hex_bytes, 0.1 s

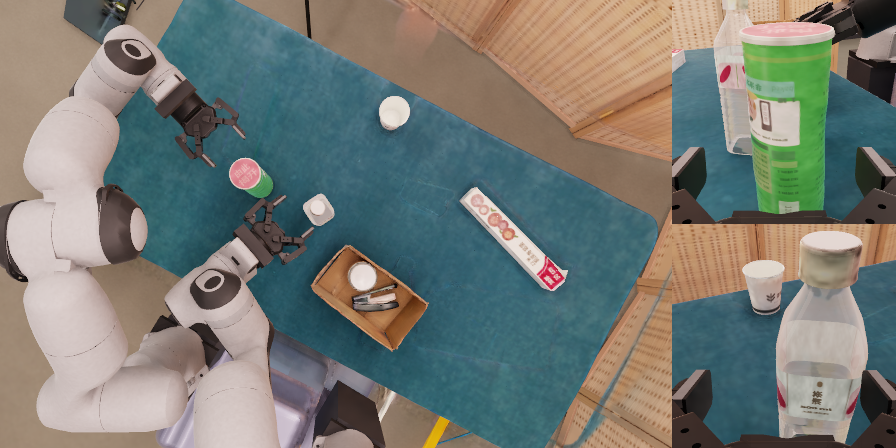R -87 1037 64, 68 41 61, 66 3 -75, 85. L -245 1052 209, 67 22 -71, -73 3 -68, 85. Camera 1196, 0 100 4, 100 0 0

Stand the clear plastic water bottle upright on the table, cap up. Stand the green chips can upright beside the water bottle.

8067FC7D480A8027FE0108007FF7EF7FC7F47FF004
